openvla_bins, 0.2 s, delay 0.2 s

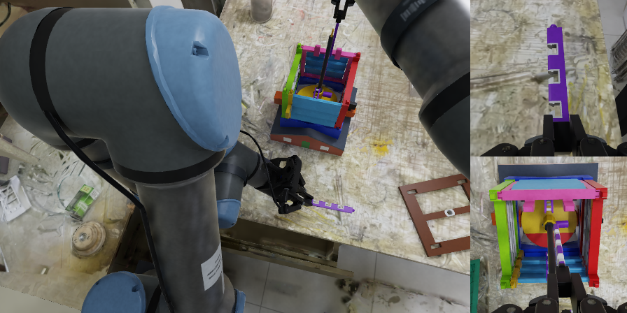R 221 -305 645, 9 51 86, 94 24 -24, 11. L 191 116 815, 75 44 49, -25 88 -40, 14. Camera 885, -13 -40 -91

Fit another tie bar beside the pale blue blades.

127 129 130 128 128 128 0 126 122 121 121 123 123 0
